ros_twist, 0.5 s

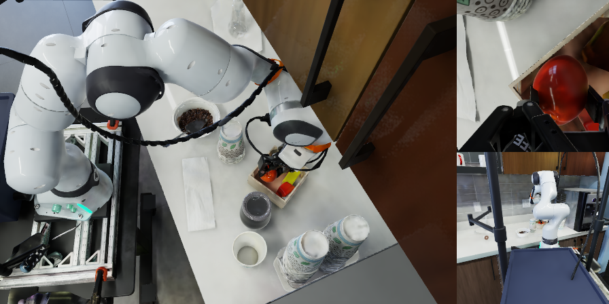R 546 -1 63, -40 -3 -92, 92 7 -40, 50. Camera 396 -418 1049, 3 45 -89, 100 -7 0

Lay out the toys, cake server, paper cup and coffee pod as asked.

twist: {linear: {x: 0.000, y: 0.000, z: 0.000}, angular: {x: 0.00, y: 0.00, z: 0.00}}
gripper: {position: 0.010}
